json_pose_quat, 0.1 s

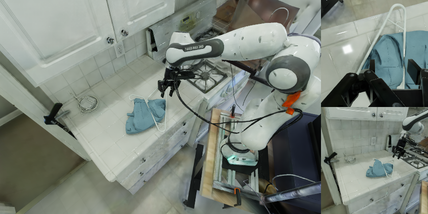R 444 -116 168, 7 42 -90, 71 62 34, 54. Camera 314 468 955, 15 -53 -84, -96 -27 0
{"arm": {"position": [0.444, -0.116, 0.168], "rotation": [0.051, -0.382, -0.898, -0.214], "gripper": 0.054}}

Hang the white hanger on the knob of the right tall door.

{"arm": {"position": [0.460, -0.149, 0.146], "rotation": [0.089, -0.454, -0.854, -0.239], "gripper": 0.049}}
